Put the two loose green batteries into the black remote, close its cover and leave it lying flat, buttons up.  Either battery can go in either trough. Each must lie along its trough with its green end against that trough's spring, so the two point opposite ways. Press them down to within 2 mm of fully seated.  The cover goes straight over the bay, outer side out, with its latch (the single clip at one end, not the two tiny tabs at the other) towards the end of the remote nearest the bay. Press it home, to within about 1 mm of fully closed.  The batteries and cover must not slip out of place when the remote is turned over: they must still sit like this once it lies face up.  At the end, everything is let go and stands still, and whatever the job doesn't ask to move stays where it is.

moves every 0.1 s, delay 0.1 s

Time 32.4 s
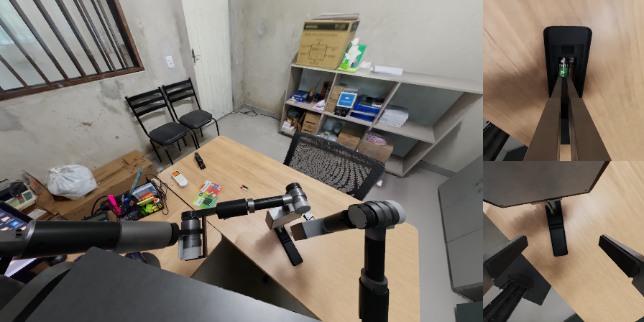C543 R556654313493595529598501521082e580652240 L543689331501600500593499536000e457624309 E514543

L499506500
L500503500
L500501500500500500507
hold
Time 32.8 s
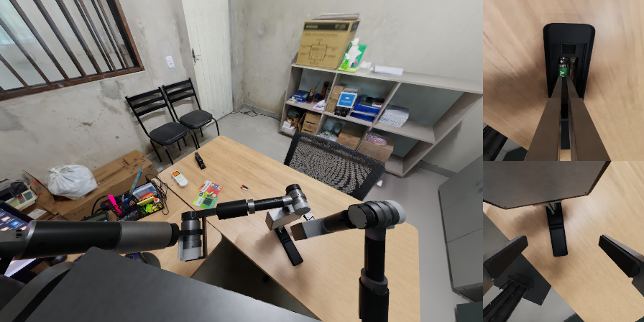C543 R556654313493595529598501521082e580652240 L543690331501600500593499536000e457624308 E514543

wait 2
L499493500
L499484500
L495469503500506500500
L490456506500512500500
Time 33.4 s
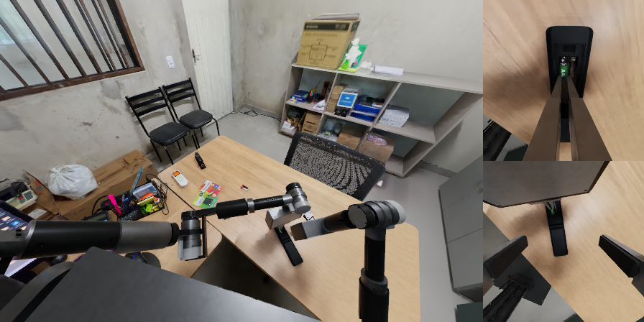C543 R556654313493595529598501521082e580652240 L542684331500600499595500532000e455624311 E514543

L471467519501516500524
L454483529501518499524
L454493528500515500506e462512515
L460498525500512500500e469511508
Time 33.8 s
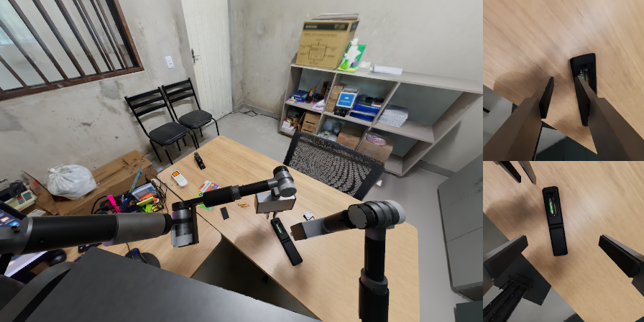C543 R557653314493595530598501521082e581652241 L527673343500600500600500507024e445623320 E514543

L463500521500511500500
L464500521500511500500
L456500526500514500500
L447500531501517500500e457506509
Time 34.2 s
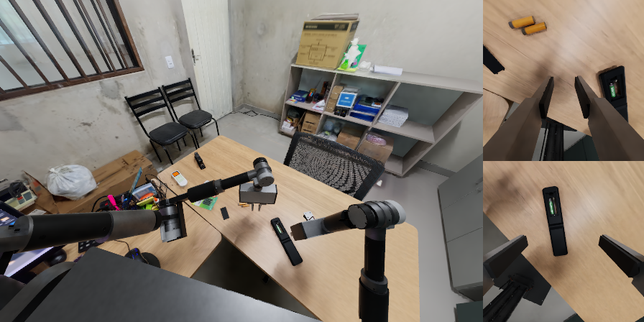C543 R556654313493595529598501521082e580652240 L510674349501600500599499487024e429627323 E514543

L443501533501517501500e456506506
L446500531500517500500
L446500531500516500500
L447500530500516501500
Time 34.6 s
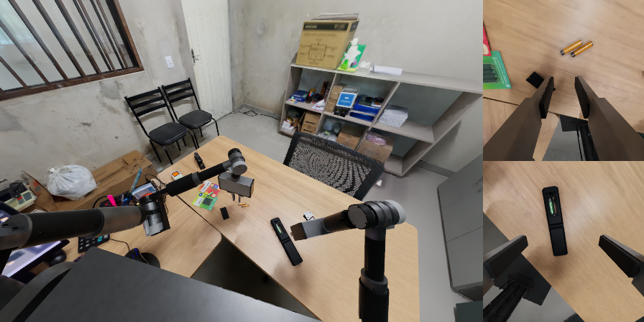C543 R557653314493595530598501521082e581652241 L487673364501600500591499459024e412626329 E514543

L456500525500513501500e467495504
L465500520501510500500e475498501
L463503521500513500500
L454505526500516501500
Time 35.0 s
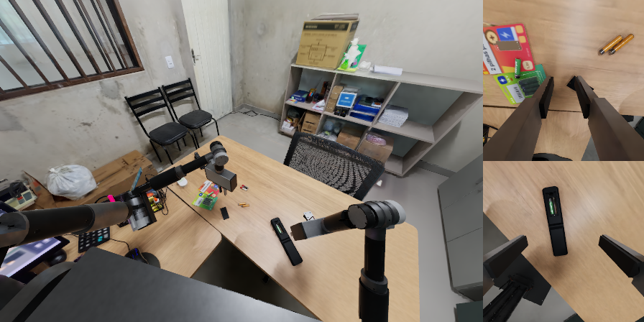C543 R556654313493595529598501521082e580652240 L469674372501600500580499441024e396624329 E514543

L454514526500516501500
L456523524500516500500
L472523514500510500500
L489520504500504501500
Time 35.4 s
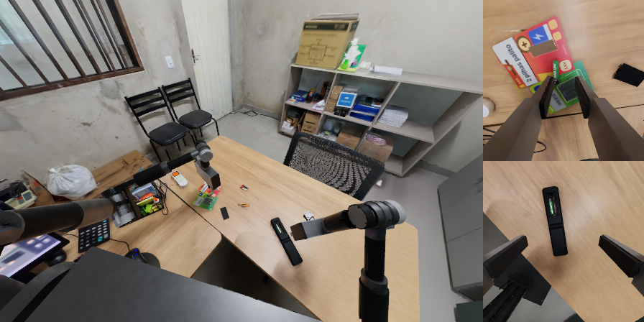C543 R557653315493595530598501521082e581652241 L454681384501600501566500425024e385620331 E514543

L498511500
L499503500
hold
hold
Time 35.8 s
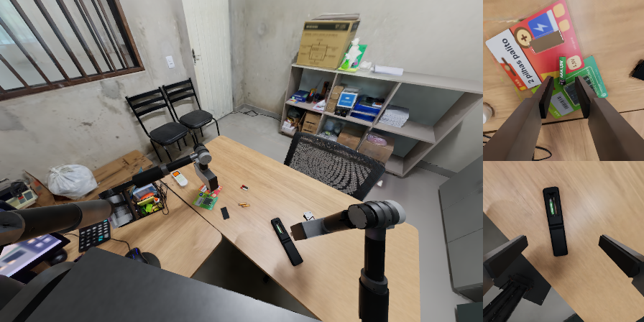C543 R556654313493595529598501521082e580652240 L452685382500600500564500424024e382622328 E514543

hold
L500506501
L500513502
L500515501
L500516500
L500514500
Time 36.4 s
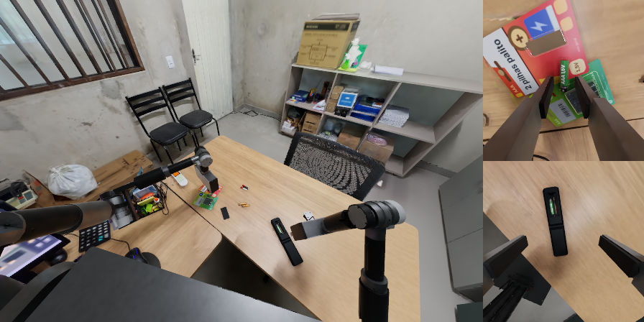C543 R556654313493595529598501521082e580652240 L453690383501600500564500424024e383623328 E514543

L500511499
L500506499500499500495
L499502499500499500495
L500500500500500500494
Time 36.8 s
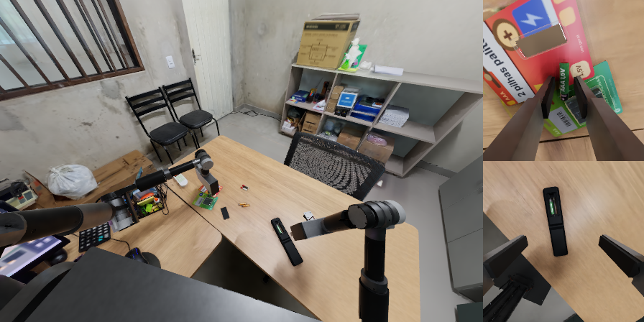C543 R556654313493595529598501521082e580652240 L453694382500600500565500424020e383624327 E514543

L500500500500500500494
L500500500500500500494
L500500500500500500494
L500500500500500500495
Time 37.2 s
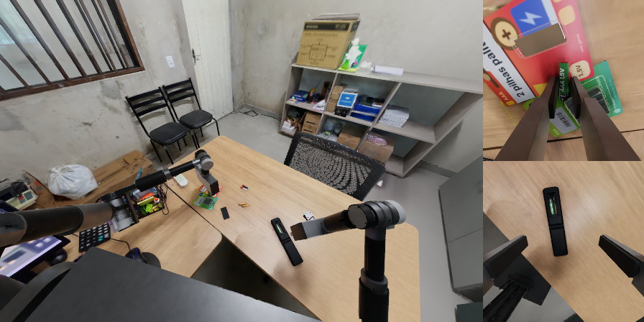C543 R556654313493595529598501521082e580652240 L453694382500600500565500424011e383624327 E514543

L500500500500500500495
L500500500500500500495
L500500500500500500495
L500500500500500500495
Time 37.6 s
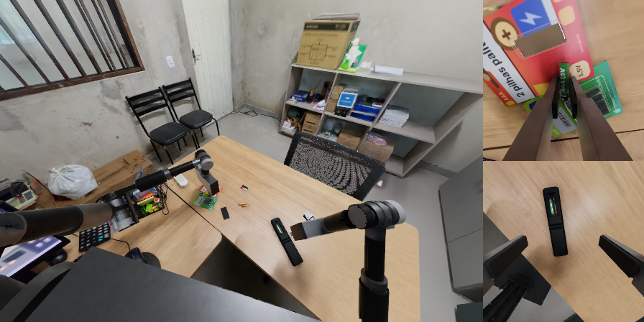C543 R556654313493595529598501521082e580652240 L453694382501600500565500424009e383624327 E514543

L500492500500500500507
L500484500
L500483500
L500483501
L500490501
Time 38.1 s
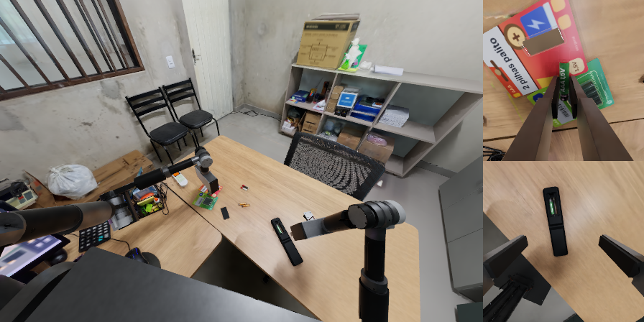C543 R556654313493595529598501521082e580652240 L453687382500600500564500424010e383623328 E514543

L500497501
hold
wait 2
L501491499500498500500
L502483499500496500500
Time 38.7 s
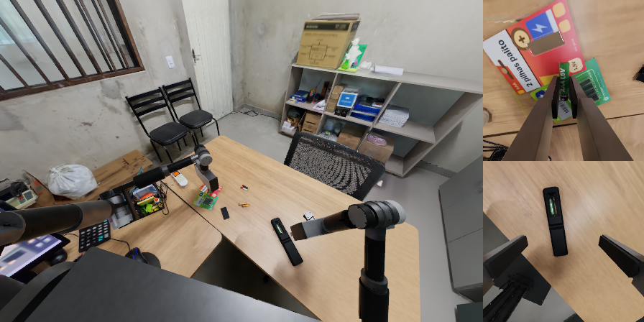C543 R556654313493595529598501521082e580652240 L453684382500600500566500425010e385622329 E514543

L518476492500489500500
L533471483500483500500
L545479477500484499500
L550488474500484499500
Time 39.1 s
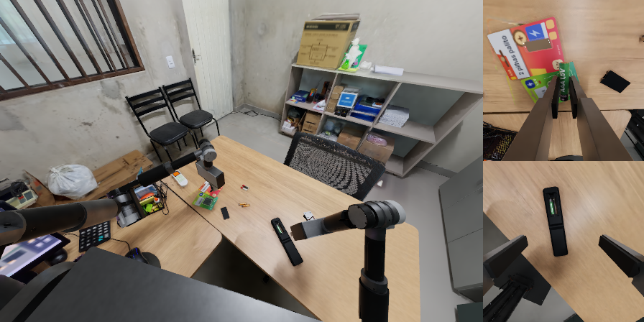C543 R556654313493595529598501521082e580652240 L464675376500600500581500441010e392623329 E514543

L544494477500487499500
L535498482500491499500
L538500479500489500500
L546500474500487500500e544512486
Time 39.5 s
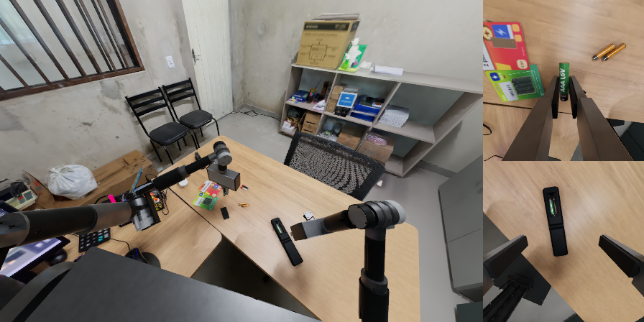C543 R556654313493595529598501521082e580652240 L484673366500600501592500461010e410627326 E514543

L552500471499485499500e551512482
L556500469499484499500
L558499468500484500500
L557499468500483500500
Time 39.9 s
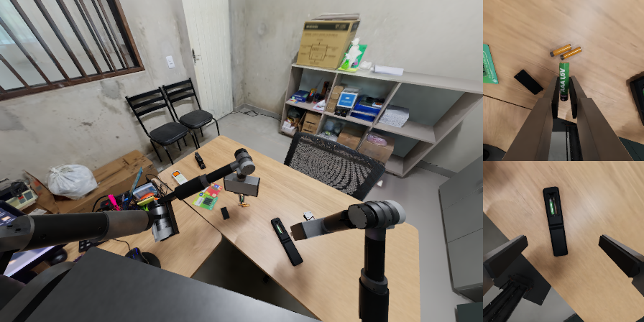C543 R556654313493595529598501521082e580652240 L504673355501600501599500483010e428629320 E514543

L550499471499485499500
L544499475499488499500
L539499478500489500500
L536499479500489500500
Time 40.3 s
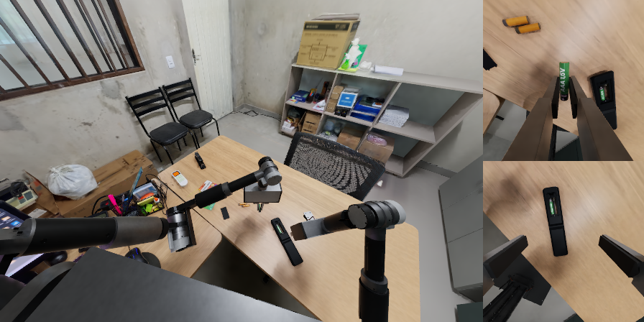C543 R556654313493595529598501521082e580652240 L523673345500600500600500505010e445627314 E514543

L543503476500485500500e531486491
L552505471500482500500e533477498
L539516478500486500500
L525526486500489500500
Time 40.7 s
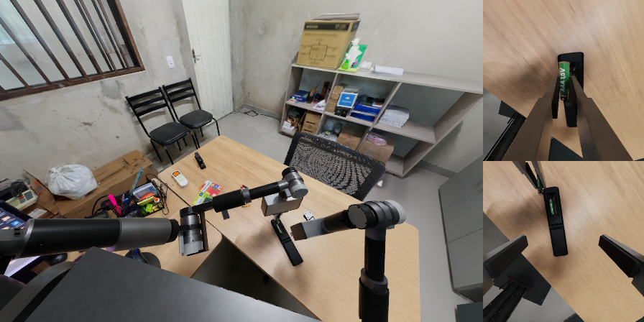C543 R556654313493595529598501521082e580652240 L543677334502600500596498528010e457621312 E514543

L511522494500494501500
L501514500
L499511500
L500508500
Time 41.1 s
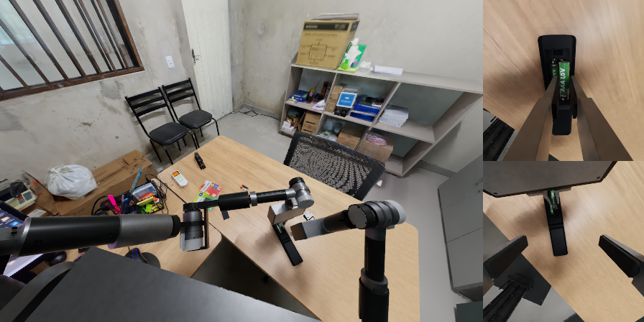C543 R556654313493595529598501521082e580652240 L545685333501600500594500534010e459618313 E514543

L500504500
hold
hold
hold
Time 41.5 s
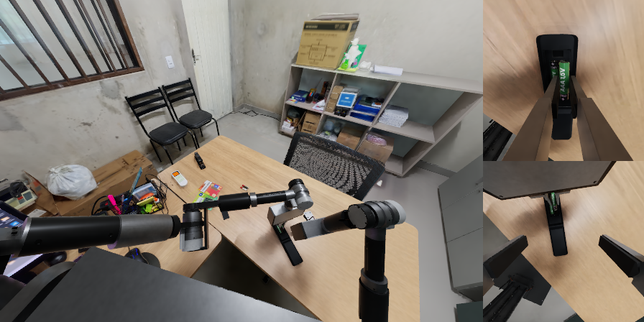C543 R556654313493595529598501521082e580652240 L545686333500600500594500534010e459619313 E514543

L500502499500499500500
L499505499
L499505499
L499504500500499500500
L500503500
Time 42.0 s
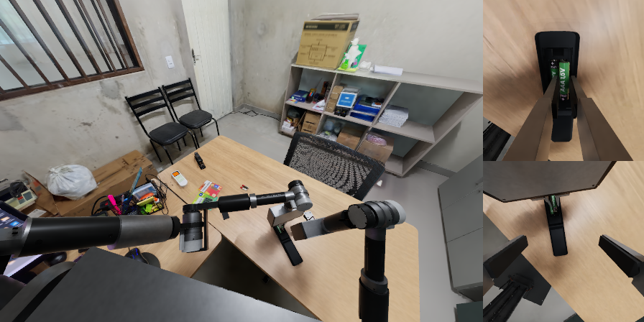C543 R556654313493595529598501521082e580652240 L545688333501600500594500535010e458619312 E514543

L500502499
hold
hold
hold
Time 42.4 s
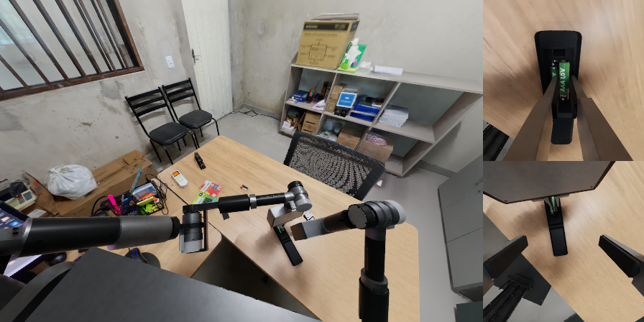C543 R556654313493595529598501521082e580652240 L545688333500600500594500535010e458620312 E514543

hold
L499502500
L499504500
L500503500
Le501503496
Le500503496
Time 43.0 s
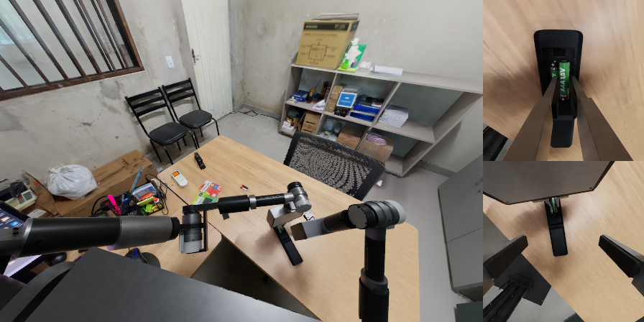C543 R556654313493595529598501521082e580652240 L545689333501600500593499536010e458620312 E514543

hold
hold
hold
L500500500500500500514
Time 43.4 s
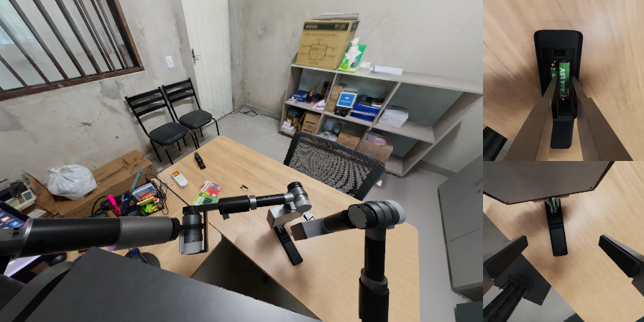C543 R556654313493595529598501521082e580652240 L545689333501600500593499536010e458620312 E514543

L500500500500500500505
L500500500500500500495
hold
hold
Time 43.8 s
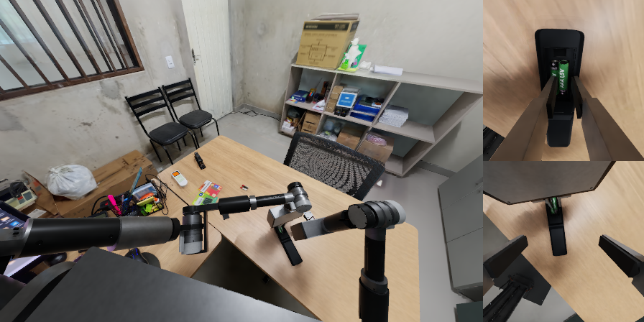C543 R556654313493595529598501521082e580652240 L545689333501600500593499536016e458620312 E514543

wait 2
L500495500
L499492500
L497494501500500500495
L495498501500500500495
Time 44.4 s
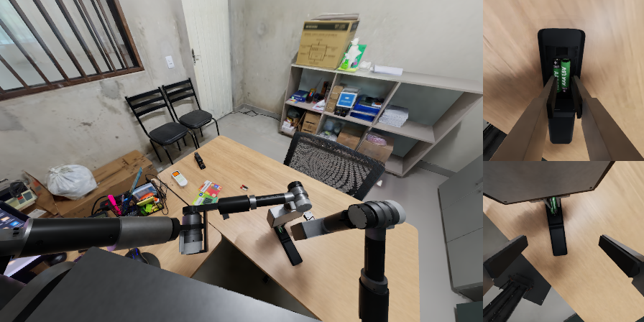C543 R556654313493595529598501521082e580652240 L544688332500600500594500535013e458621311 E514543

L497502501500499500495e498508493
L500505501500499500495e501508490
L501506498500500499495
L500506499500500500495
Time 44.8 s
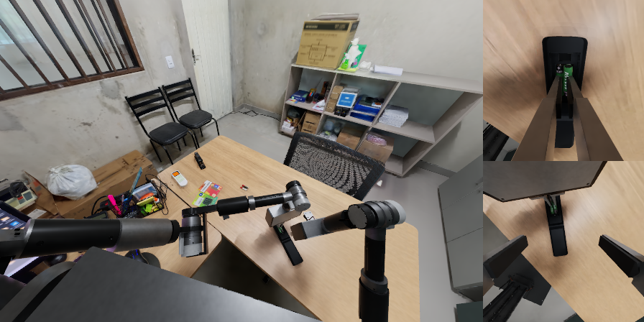C543 R556654313493595529598501521082e580652240 L544689333501600500593499536000e458622310 E514543

L499507500
L500506500
L500503500
L500501500500500500507
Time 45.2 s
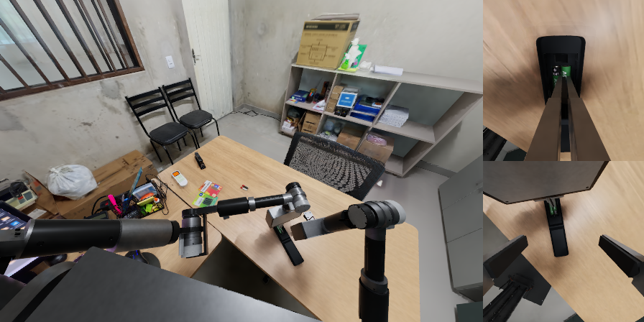C543 R555654313493595529598501522082e580652240 L544690333501600500593499536000e458622310 E514543

L499501500
hold
hold
hold
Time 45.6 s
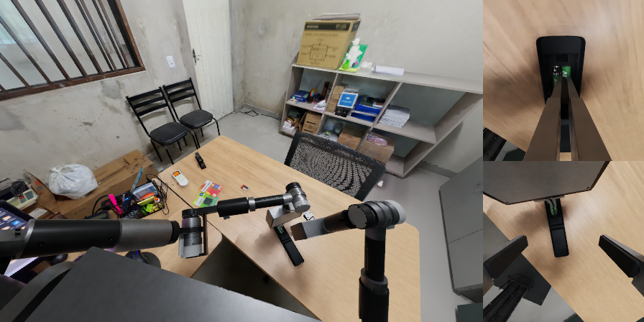C543 R556654313493595529598501521082e580652240 L544690333501600500593499536000e458622310 E514543

hold
L500493500
L499486500
L494471503
L488459506
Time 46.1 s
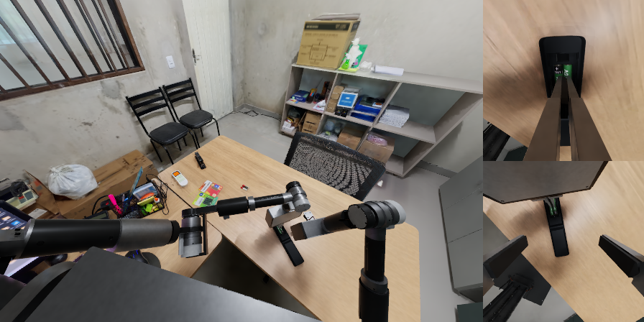C543 R556654313493595529598501521082e580652240 L541682333500600499593500536000e454623312 E514543

L471472512501500499540e478511507
L456486518501500499540e465520507
L459496515500500500522
L469499512500500500506
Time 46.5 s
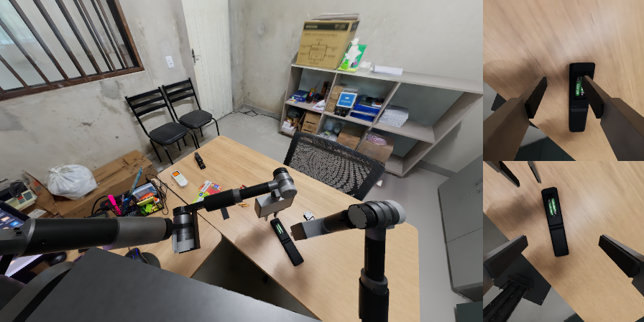C543 R556654313493595529598501521082e580652240 L527676339500600501593499536044e445627315 E514543

L461501515
L452500518
L446501521
L444501522e457515499
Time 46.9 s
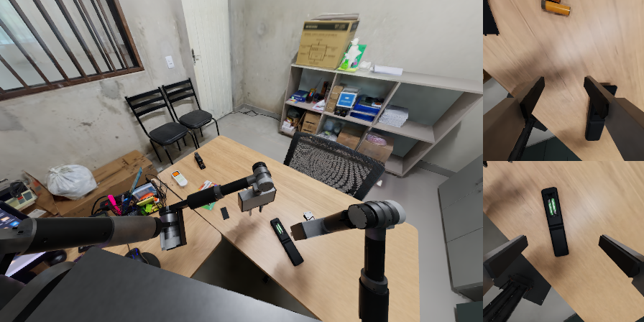C543 R556654313493595529598501521082e580652240 L508676346501600500593499536046e430632317 E514543

L450501519e464513496
L461501514
L462503514
L462504514
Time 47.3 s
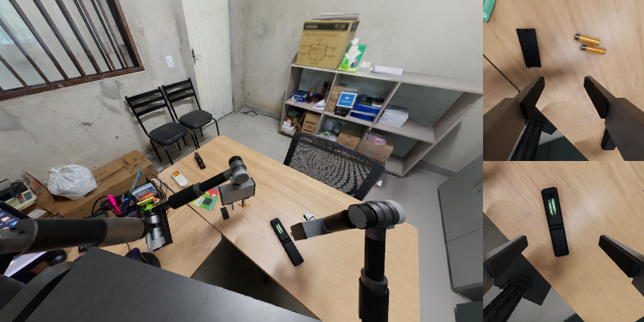C543 R556654313493595529598501521082e580652240 L489676353501600500593499536046e415636317 E514543

L461514515
L459524516
L475523508e479509489
L491519502e494508490
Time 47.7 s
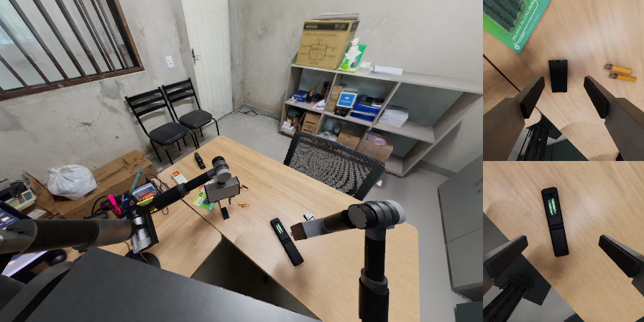C543 R556654313493595529598501521082e580652240 L474684358500600501593500536046e403638316 E514543

L499510499
L500502499
hold
hold
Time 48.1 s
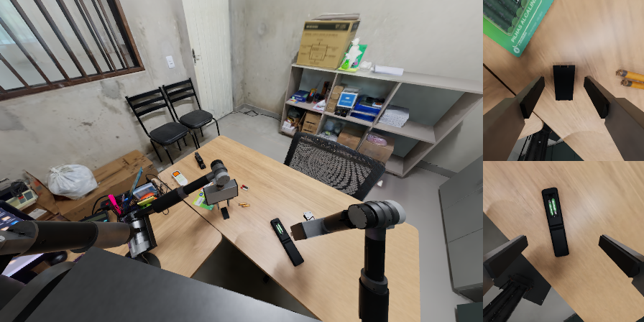C543 R556654313493595529598501521082e580652240 L474687358500600500593500536046e402639313 E514543

L499505502500499499500
L498511504
L498514503500499500500
L499513501
L499511500
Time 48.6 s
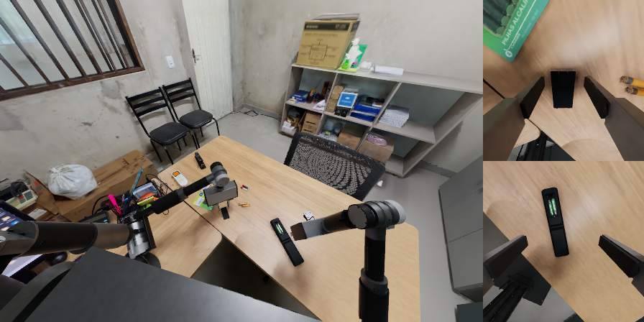C543 R556654313493595529598501521082e580652240 L474692359501600500593499537046e401640312 E514543

L500510500
L500505500500500501495
L500501500500500500495
L501500500500500500494
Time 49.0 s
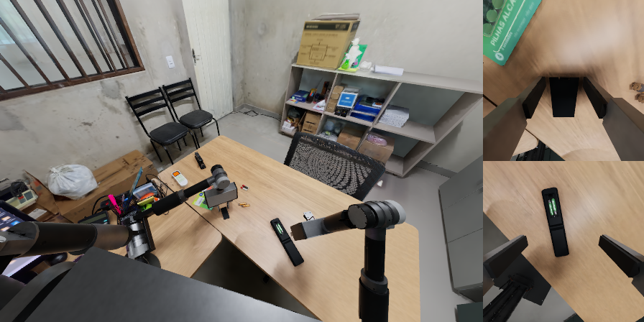C543 R556654313493595529598501521082e580652240 L474695359501600500593499537042e401641312 E514543

L500500499500500500494
L500500500500500500494
L500500500500500500494
L500500500500500500494
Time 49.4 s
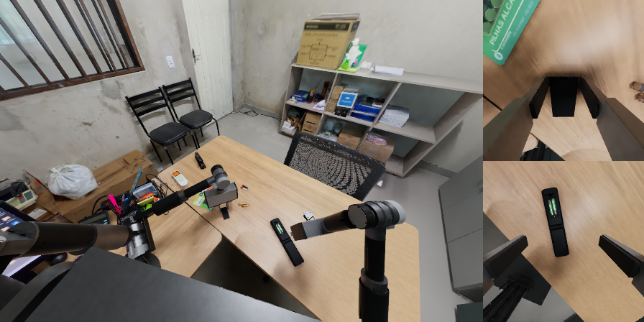C543 R556654313493595529598501521082e580652240 L474695359501600500593499537033e401641312 E514543

L500500500500500500494
L500500500500500500494
L500500500500500500494
L500500500500500500495
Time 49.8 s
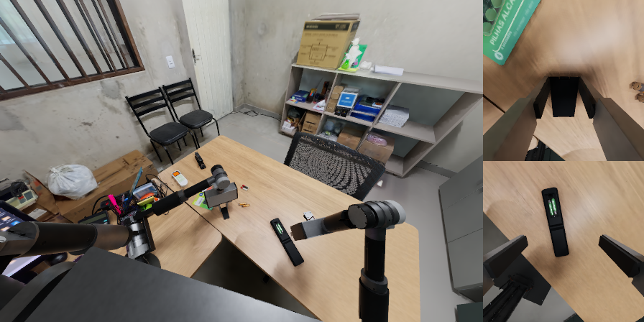C543 R556654313493595529598501521082e580652240 L474695359501600500593499537030e401641312 E514543

L500500500500500500507
L500492500
L500484500
L501481501
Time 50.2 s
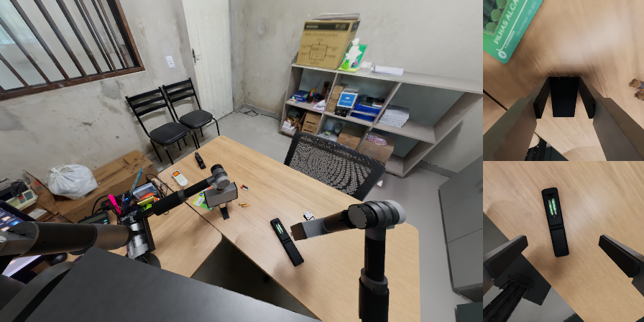C543 R556654313493595529598501521082e580652240 L473691359501600500593499537030e401640313 E514543

L500481501
L500489501
L501498501
hold
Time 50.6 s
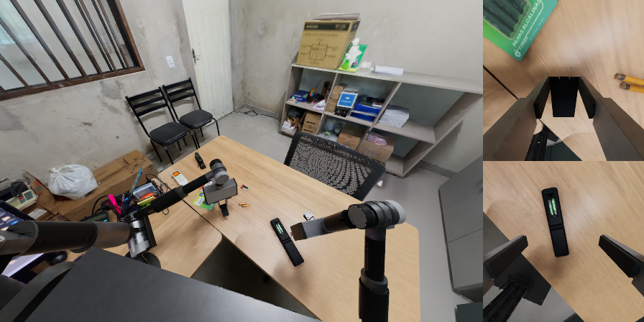C543 R556654313493595529598501521082e580652240 L473687359501600500593499537030e402639314 E514543

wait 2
L501490500
L502482499
L520474494
L537469489
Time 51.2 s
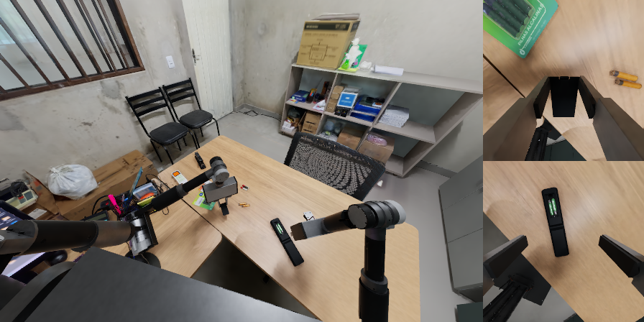C543 R556654313493595529598501521082e580652240 L476680358500600500593500538030e406638315 E514543

L542480487
L541493487
L542498486
L545499486e538496493
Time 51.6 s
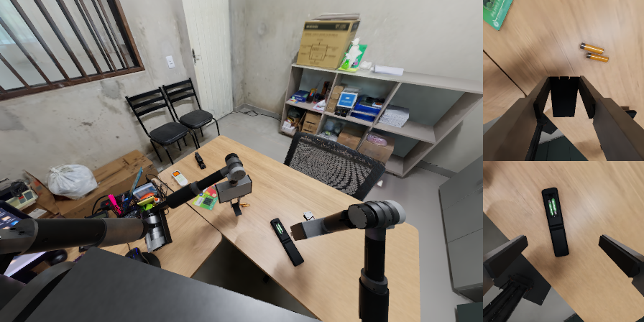C543 R556654313493595529598501521082e580652240 L494675352501600500593499537030e422635316 E514543

L553499483501500500500e544493492
L560499479
L553499482
L545499485
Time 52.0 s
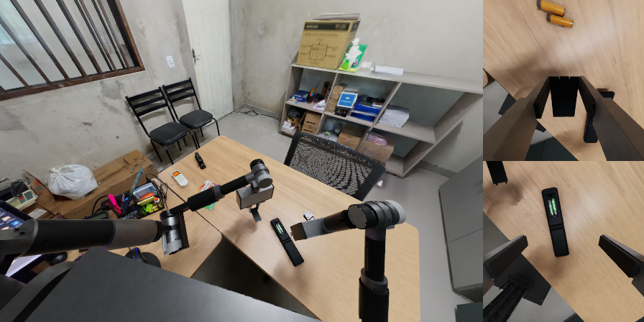C543 R556654313493595529598501521082e580652240 L520675344501600501593499537030e441630313 E514543

L542500485
L541501486
L539511487e526484497
L537521487e524486495
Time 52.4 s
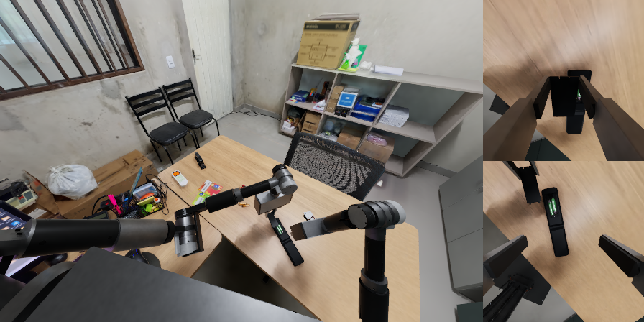C543 R556654313493595529598501521082e580652240 L536677339501600501593498538030e452625311 E514543

L519520494
L504516498
L500512500
L500509500
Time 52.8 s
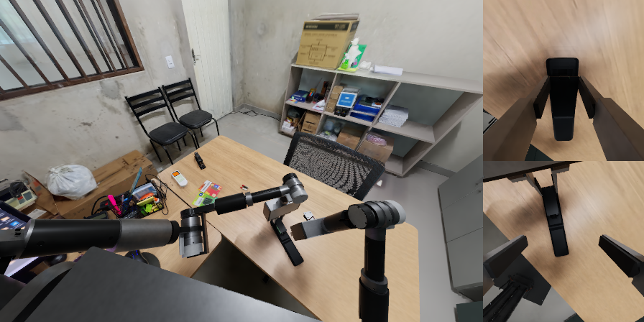C543 R557653314493595530598501521082e581652241 L542683340501600501593499537030e458622312 E514543

L499505499
L499501499
hold
hold
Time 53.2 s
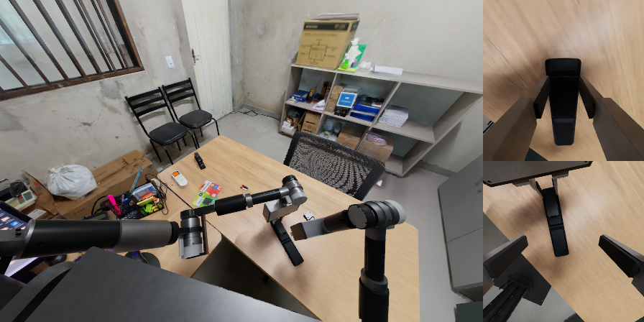C543 R557653314493595530598501521082e581652241 L542685339501600501593499537030e457623311 E514543

L500504500501499499500
L500508499501498499500
L499510499
L500509500
L499505500
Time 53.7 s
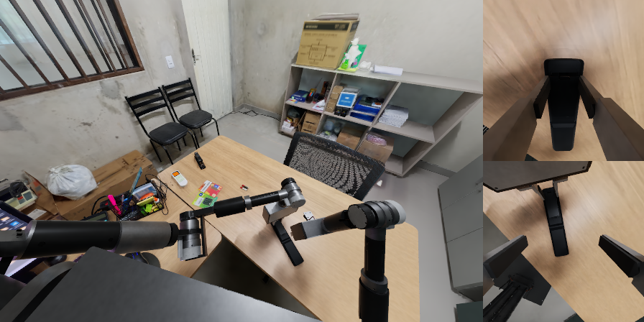C543 R557653314493595530598501521082e581652241 L542688339502600502592497539030e457624311 E514543

hold
hold
hold
L500500500500500500514
L500500500500500500508
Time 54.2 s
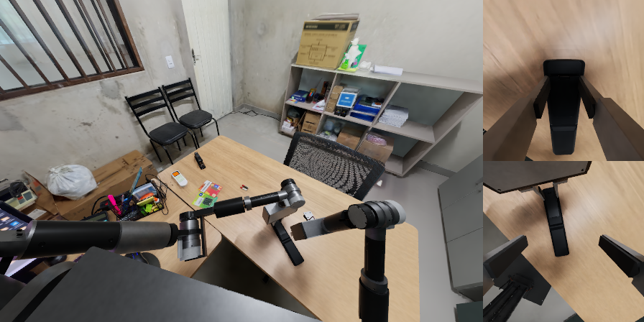C543 R557653314493595530598501521082e581652241 L542689339502600502592497539040e457625311 E514543

hold
hold
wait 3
L500495500
L500490500
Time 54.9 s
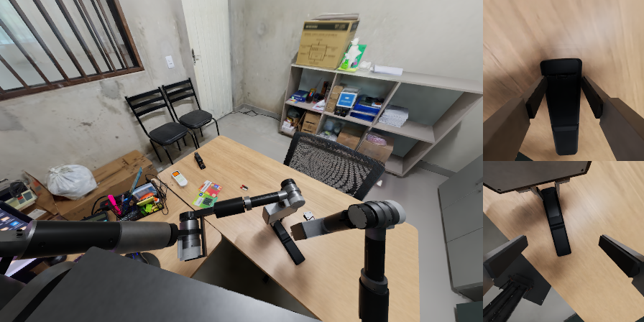C543 R557653314493595530598501521082e581652241 L542688339502600502592498539039e457624310 E514543

L503493495499500500495
L504498491499500501495
L505499490499500501494
L505499489499500501494
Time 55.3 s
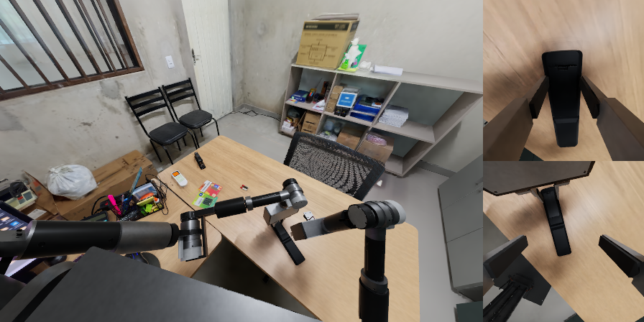C543 R557653314493595530598501521082e581652241 L543687336501600500592499539032e458624311 E514543

L502502495499500500494
L501504500500500500494
L500506500500500500494
L500506500500500500494
